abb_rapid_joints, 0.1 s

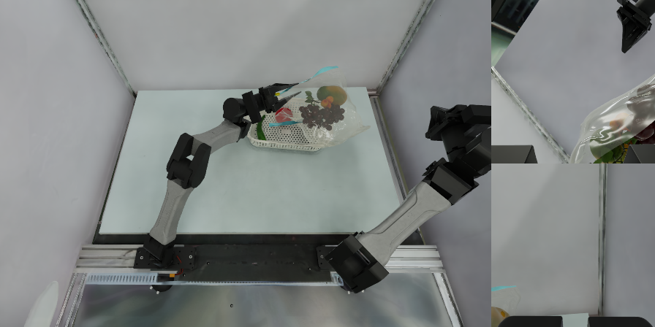R joints -53 55 67 -6 -49 7, 275 -451 420, 100 -6 6, -6 -100 -5, 0. L joints -33 138 107 77 50 13, 450 -135 334, -5 -89 46, -64 -33 -70, 22. Camera -177 1 955, 50 3 -87, 0 -100 -3
T_ROB_R: MoveAbsJ [-52.9,55.3,66.9,-6.1,-49.3,6.9], vmax, fine, tool0;
T_ROB_R: g_MoveTo 0.0;
T_ROB_L: MoveAbsJ [-33.0,137.6,106.6,77.2,50.3,12.6], vmax, fine, tool0;
T_ROB_L: g_MoveTo 22.0;

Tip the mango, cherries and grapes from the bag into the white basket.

T_ROB_R: MoveAbsJ [-53.3,55.0,68.6,-7.8,-49.3,5.1], vmax, fine, tool0;
T_ROB_L: MoveAbsJ [-35.1,132.1,100.4,76.4,55.1,24.5], vmax, fine, tool0;
T_ROB_L: g_MoveTo 0.0;
